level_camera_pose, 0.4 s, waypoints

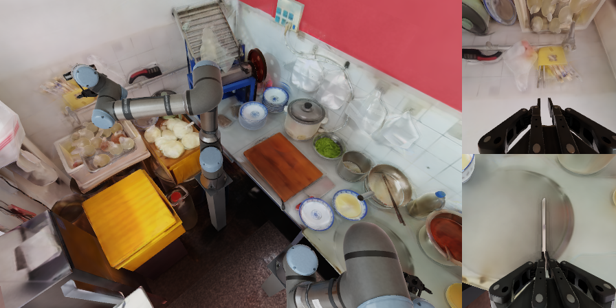R 686 1185 106, 23 93 29, 79 0 -61, 5. L -706 670 940, -58 42 70, -78 -4 -62, 20. Camera 1207, 0 82 57, 100 0 0
R671796276523593529579500439005 L323667485442542570422496438020

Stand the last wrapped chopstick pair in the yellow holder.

R669754281522593531583499444000 L360663492450557565420497441020
